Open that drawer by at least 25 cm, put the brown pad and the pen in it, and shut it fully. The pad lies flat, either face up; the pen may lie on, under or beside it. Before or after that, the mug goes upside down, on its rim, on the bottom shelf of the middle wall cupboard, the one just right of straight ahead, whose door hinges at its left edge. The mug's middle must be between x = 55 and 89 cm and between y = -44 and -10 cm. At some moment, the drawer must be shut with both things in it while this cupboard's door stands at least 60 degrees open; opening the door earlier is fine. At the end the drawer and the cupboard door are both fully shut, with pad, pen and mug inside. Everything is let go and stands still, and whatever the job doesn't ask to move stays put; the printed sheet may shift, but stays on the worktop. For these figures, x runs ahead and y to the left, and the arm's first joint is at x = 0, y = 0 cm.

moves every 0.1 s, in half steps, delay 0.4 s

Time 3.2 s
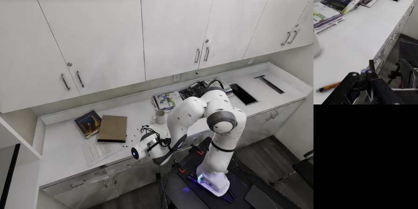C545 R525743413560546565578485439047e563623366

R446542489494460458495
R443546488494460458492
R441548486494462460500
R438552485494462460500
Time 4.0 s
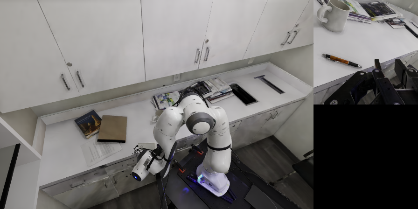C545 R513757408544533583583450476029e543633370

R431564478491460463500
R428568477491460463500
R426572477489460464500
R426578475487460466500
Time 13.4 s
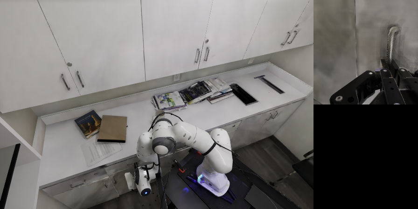C545 R454831402467554578480416550009e510684374

R548502381478504485491
R552500371478500487491
R545500392483498490491
R544500390486494495491
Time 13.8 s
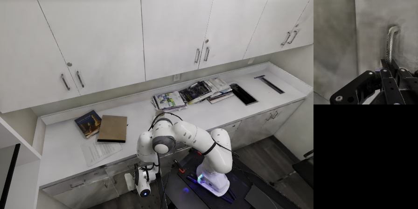C545 R456831398470557577481418553009e510683374

R544500388489494499491
R540498399490494501491
R542498390493492504491
R545498383493490506491
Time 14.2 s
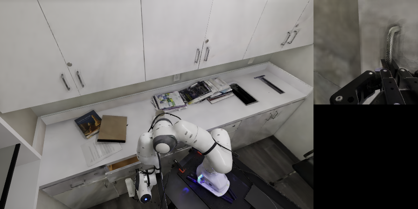C545 R461831386473563573478422559009e510680372

R541498395493490506491
R544498390492488508491
R543498386490484509491
R539498399490486509491
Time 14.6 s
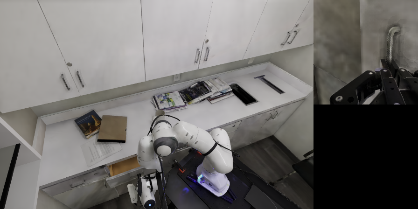C545 R464831375469564570477423560009e510679368

R540498399488482509491
R539498401486482510491
R537498408486482510491
R531498426487486507491
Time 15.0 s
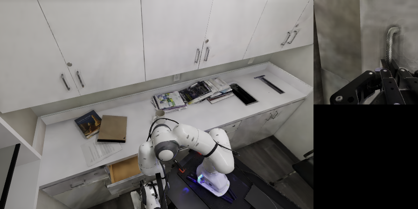C545 R468831364464564568477424560009e510679362

R529498435489488507491
R525498442489488507491
R524498447491490506491
R522498449491490504491
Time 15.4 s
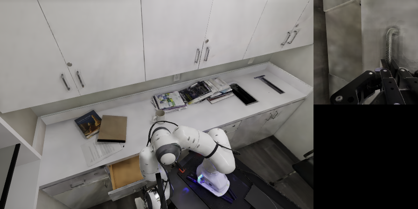C545 R473831352456565561477425562009e510678357

R523498451491490504491
R522498455492492502491
R522498457492492502491
R520498458492492502491
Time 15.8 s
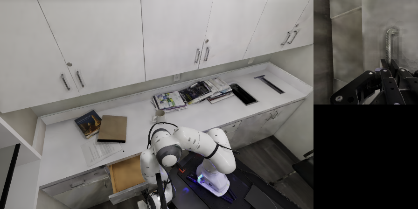C545 R474831347451566557476427564009e511678354

R522498455493492504491
R519498460494492501491
R518498465494494501514
R517498471496496501511
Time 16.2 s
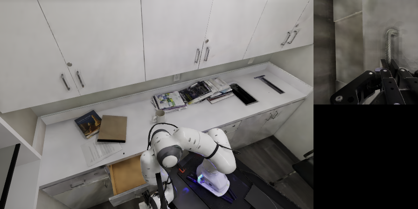C545 R475831344449566555476428565009e511678353

R514498474496496501511
R514498482
R512498491
R513498493
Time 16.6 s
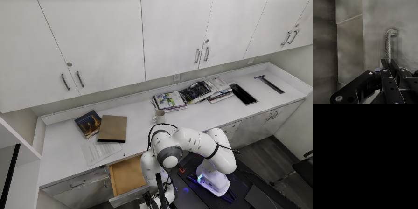C545 R476831341447566553475428565014e511678352

R513498493
R513498493
R511498495
R508498500
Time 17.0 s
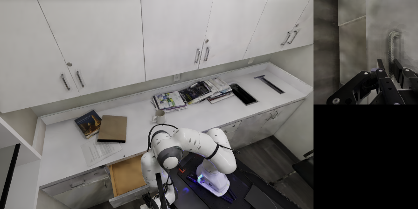C545 R476831339447567552475429566020e511678351

R505498505
R501498506
R500498506
R498498507
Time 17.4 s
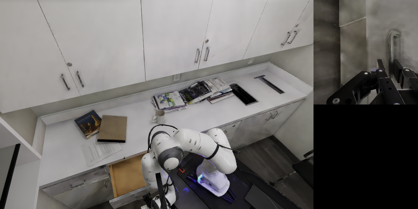C545 R477831338446567551475429566020e511677350

R498500507
R495498505
R495498505
R495498505
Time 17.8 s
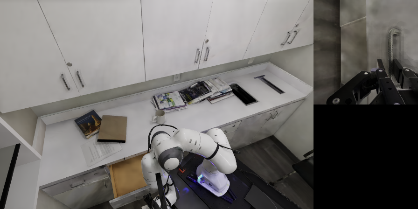C545 R479831338446567551474429566020e511677350

R495498503
R495498503
R494496501
R494496501
R496498501
hold
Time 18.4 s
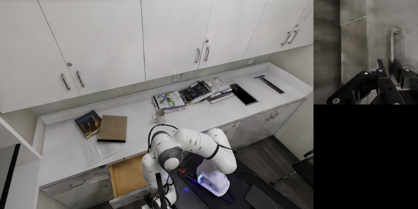C545 R479831338446567551474429566020e512677350

hold
hold
hold
R501498496498500499500
R504494493493500496500
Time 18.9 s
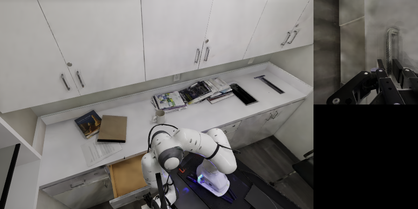C545 R478831338446567551475429566020e512676350

R509478487483500492500
R513460484477500489500
R517430487467500486504
R520406491461498483500
R517380510461498483506
R514362530465496484500
R503358551472500488500
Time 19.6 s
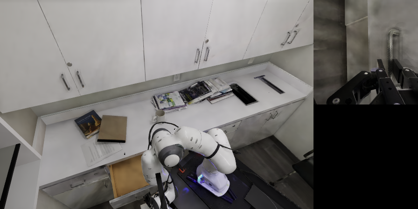C545 R479829336450573547474436572020e513672354

R497362563479506491500
R484380566485518498500
R471396565490528501500
R459418558491536506500
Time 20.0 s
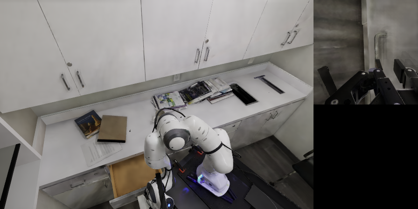C545 R479816336458586531471455585026e520656365

R452434553492542508500
R466458536495530505500
R459466533493532506500
R453470535492536508500
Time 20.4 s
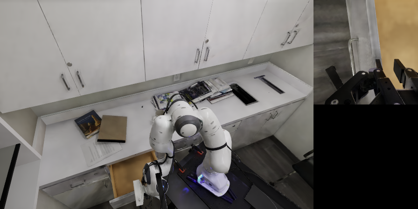C545 R474799346463589527481465592026e533642372

R440470542492542510506
R436468547491548515506
R436472547492550517507
R438476549494552516500
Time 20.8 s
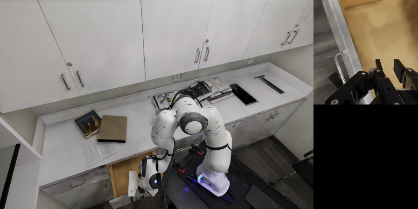C545 R468791353465589530500467595026e537638373

R442482548494552518500
R443486545496552517500
R447492542496552517500
R448500540496552517500
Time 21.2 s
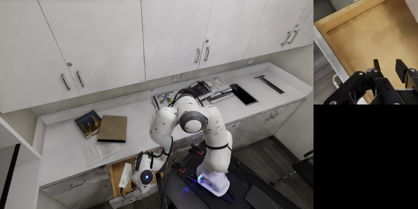C545 R459786359467588533524474593033e538637375

R450506537494552518507
R451512535494552518507
R455514534497552519507
R454516532497552521500
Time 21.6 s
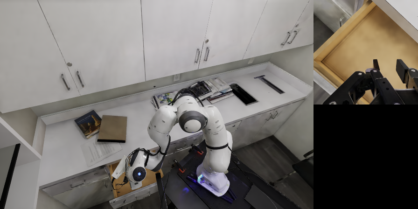C545 R450782366468587538549480585034e538638375

R456516530497552521500
R458516529498550523500
R458516531498550525500
R459516533498550525500
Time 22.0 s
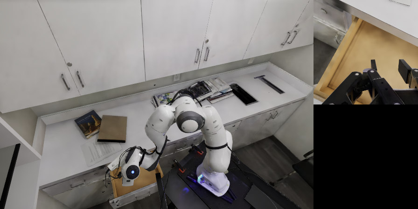C545 R444780372470585543570490570042e536640376

R459516533501550527506
R459516533501548527506
R459518533501548529506
R459518533500546531500
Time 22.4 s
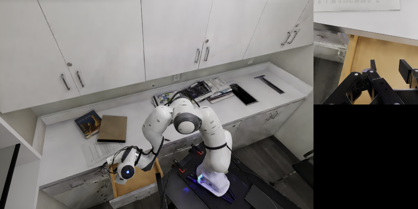C545 R439780376471583547585500553043e533642376

R457518536500546533500
R456516538502544532500
R453516541503542534500
R451516541503542536500
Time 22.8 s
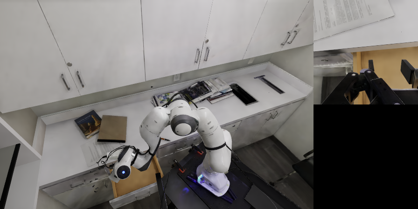C545 R433780381471580552595515529049e530645376

R449516544504540538500
R448516546504540540500
R446516547504538540500
R446518547504538540500
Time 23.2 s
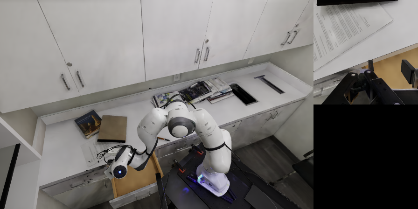C545 R429780386472578556595528508050e527648376

R444518549506536542500
R445518551506536542500
R443520552507534544500
R441520554505534544500
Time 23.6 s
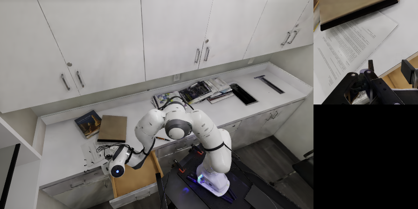C545 R422781393470573561587548486050e524652376

R440520556505532546500
R439520559506532548500
R437522559508530548500
R437522559508528549500
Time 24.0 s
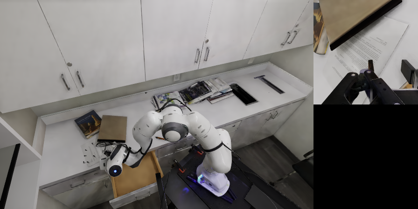C545 R417781399468568566574562472050e521656376

R438524555508524548500
R442522550509520543500
R449520542509518537500
R462516528510512524500
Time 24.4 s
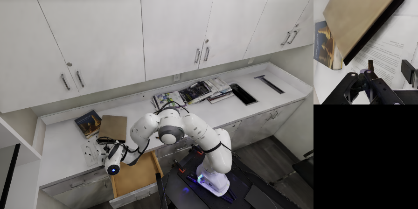C545 R409782409465561571549577459050e517663376

R467514523510508522500
R470512520509506520500
R472510519511506518500
R476512518511506518500
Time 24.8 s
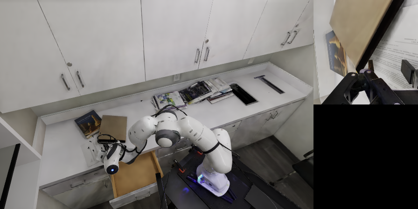C545 R403784416463554576529584454050e514670376

R476512518510504516500
R477512516510504516500
R478512518510504516500
R481510513509504512500
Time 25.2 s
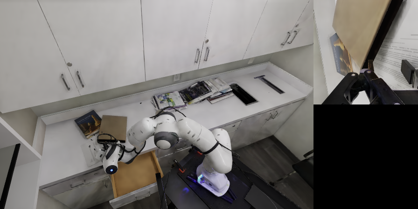C545 R399785419462550577520586454050e513674376

R485510508511502510500
R488508503510500506500
R490508502512498505500
R492506502511498503500
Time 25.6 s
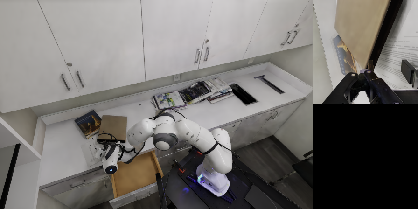C545 R397785421461548579513587453050e512676376

R492508502511498503500
R494508501507500502500
R496506499
R496502501
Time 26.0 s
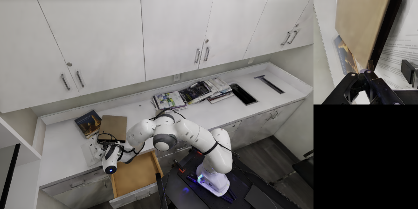C545 R397786421461547579511588453050e512677376

hold
hold
hold
hold
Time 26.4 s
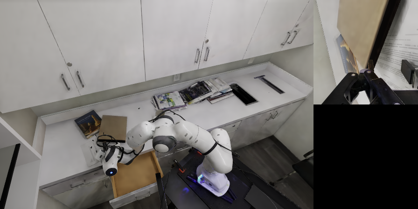C545 R396787421460544581510590457050e511679375

hold
hold
hold
hold
